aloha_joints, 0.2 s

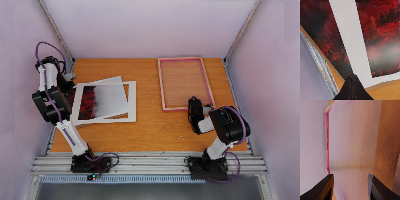R joints 16 96 17 52 23 93, 362 -268 62, 89 -15 -42, -44 -7 -90, 39. L joints 24 120 109 -79 0 37, 371 469 129, -1 0 -100, -22 -98 0, 0. Camera -163 4 967, 51 -1 -86, 0 -100 1
[0.416, 2.097, 1.898, -1.370, -0.002, 0.637, 0.00, 0.281, 1.671, 0.297, 0.905, 0.401, 1.629, 0.42]

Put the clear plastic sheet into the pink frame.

[0.416, 2.097, 1.898, -1.370, -0.002, 0.637, 0.00, 0.271, 1.566, 0.433, 0.511, 0.361, 1.692, 0.43]
